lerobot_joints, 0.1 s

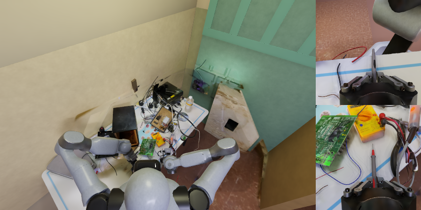R joints -150 -44 88 134 129 7 64, 373 -113 10, 49 5 -87, 11 -99 0, 10. L joints 133 51 -69 -111 -37 -14 45, 234 60 10, -47 -40 -79, -65 76 -1, 11. Camera -116 -17 1161, 69 -4 -72, -4 -100 2
{"right_j1.pos": -149.6, "right_j2.pos": -43.7, "right_j3.pos": 88.0, "right_j4.pos": 133.9, "right_j5.pos": 129.0, "right_j6.pos": 7.4, "right_j7.pos": 64.3, "right_grip.pos": 12, "left_j1.pos": 133.0, "left_j2.pos": 50.9, "left_j3.pos": -68.6, "left_j4.pos": -110.8, "left_j5.pos": -37.2, "left_j6.pos": -14.1, "left_j7.pos": 45.0, "left_grip.pos": 12}

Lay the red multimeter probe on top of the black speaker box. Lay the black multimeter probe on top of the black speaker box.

{"right_j1.pos": -145.0, "right_j2.pos": -41.5, "right_j3.pos": 91.0, "right_j4.pos": 138.4, "right_j5.pos": 134.2, "right_j6.pos": 5.8, "right_j7.pos": 67.3, "right_grip.pos": 0, "left_j1.pos": 132.2, "left_j2.pos": 51.3, "left_j3.pos": -69.6, "left_j4.pos": -114.5, "left_j5.pos": -38.2, "left_j6.pos": -10.4, "left_j7.pos": 43.7, "left_grip.pos": 0}
